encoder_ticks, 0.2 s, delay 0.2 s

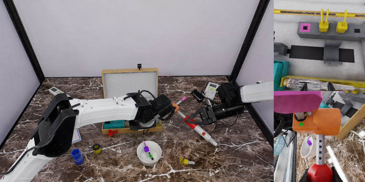R joints 10 107 61 -36 -68 -27, 312 -204 100, -5 93 -36, 60 -25 -76, 30. L joints -60 140 119 -54 -36 -64, 350 -8 54, 61 10 -79, 16 -99 0, 30. Camera -169 -1 663, 76 0 -65, 0 -100 -1
2160,3268,2746,1640,1269,1738,30,1363,3637,3406,1430,1637,1316,30

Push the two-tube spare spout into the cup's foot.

2160,3268,2746,1640,1269,1738,17,1395,3608,3306,1691,1540,1481,30
